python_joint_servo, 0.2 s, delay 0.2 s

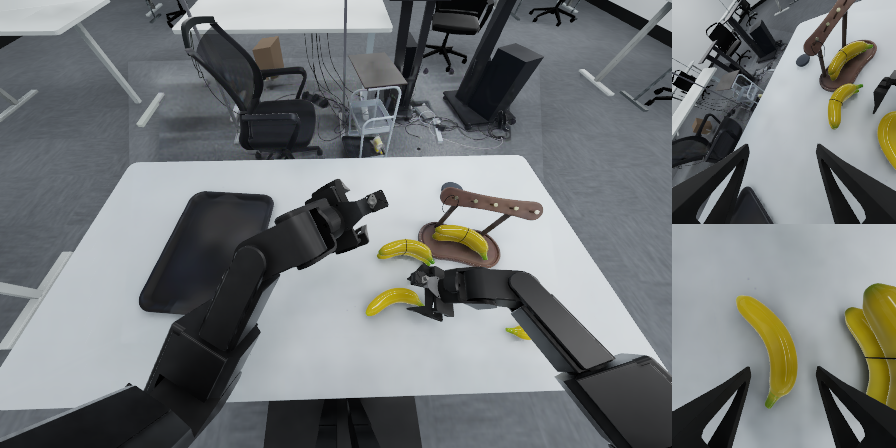R joints 8 34 15 -98 -12 61 36, 342 -177 50, 11 56 -82, 98 -19 1, 75. L joints 8 -7 -29 123 -1 -36 -65, 459 -14 270, 65 -51 -56, -76 -43 -50, 75. Torso joints 20. Base. Camera 217 23 626, 51 0 -86, -1 -100 0
right.servo_j([0.147, 0.586, 0.258, -1.716, -0.215, 1.060, 0.622])
right.gripper.move(0.075)
left.servo_j([0.135, -0.128, -0.504, 2.151, -0.015, -0.630, -1.136])
left.gripper.move(0.075)
torso.move(0.020)
base.move(0.000, 0.000, 0.000)

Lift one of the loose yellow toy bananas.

right.servo_j([0.126, 0.541, 0.297, -1.642, -0.110, 1.048, 0.545])
right.gripper.move(0.068)
left.gripper.move(0.077)
